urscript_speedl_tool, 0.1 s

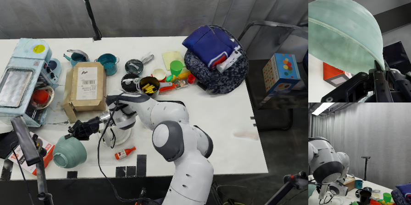R -399 994 323, -89 -3 -46, -14 -93 33, 7. Camera 1136, 0 89 45, 100 0 0

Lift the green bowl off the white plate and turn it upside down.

speedl(in_tool([-0.010, -0.033, -0.004, -0.04, -0.01, 0.08]), a=5)
rq_move(254)
